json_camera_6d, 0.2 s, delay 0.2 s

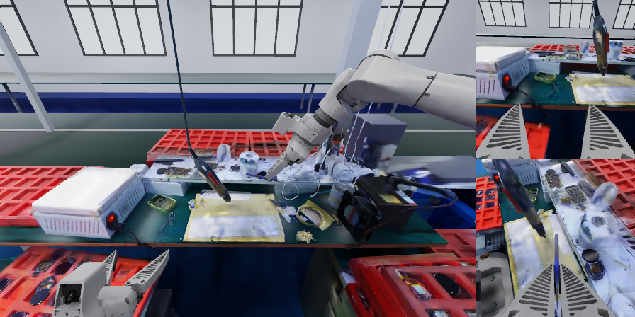R 107 56 650, -47 65 59, 36 -47 81, 7. L -244 244 482, -2 -14 99, 100 -1 2, 119. Base. Camera 539, 0 -86 -51
{"right": {"position": [0.107, 0.056, 0.650], "rotation": [-0.804, -0.594, 0.010, 0.358, -0.472, 0.806], "gripper": 0.007}, "left": {"position": [-0.244, 0.244, 0.482], "rotation": [-0.011, -0.991, -0.136, 1.000, -0.013, 0.017], "gripper": 0.119}, "base": [0.000, 0.000, 0.000]}

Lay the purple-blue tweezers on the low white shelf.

{"right": {"position": [0.133, -0.031, 0.691], "rotation": [-0.667, -0.714, 0.211, 0.632, -0.394, 0.667], "gripper": 0.002}, "left": {"position": [-0.244, 0.244, 0.482], "rotation": [-0.011, -0.991, -0.136, 1.000, -0.013, 0.017], "gripper": 0.119}, "base": [0.000, 0.000, 0.000]}
